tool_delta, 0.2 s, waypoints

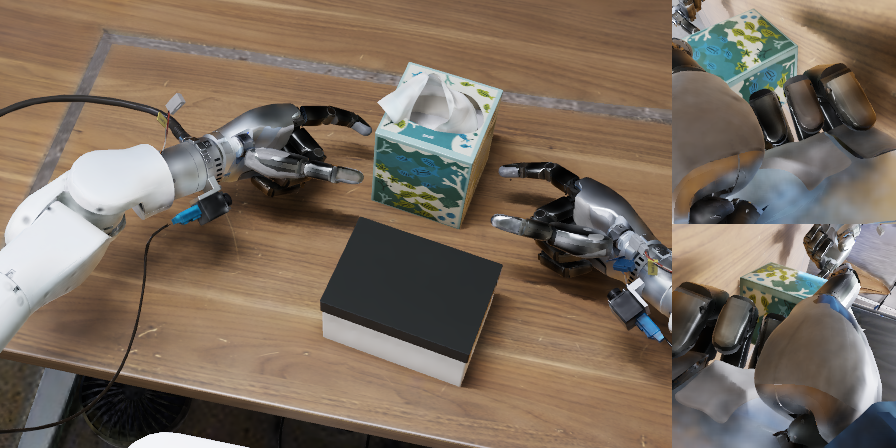R 179 931 632, -98 12 14, -17 -44 -88, 95, tips -32 -116 241, -31 -228 239, -3 -143 149, 20 -140 146, 38 -145 136. L 21 932 691, 95 22 -24, 12 44 89, 95, tips -32 112 242, -35 223 241, -4 148 149, 15 150 144, 34 154 132. Camera 1017, 0 84 55, 100 0 0

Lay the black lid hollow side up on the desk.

R505512488492493515500 L500491490509496486500
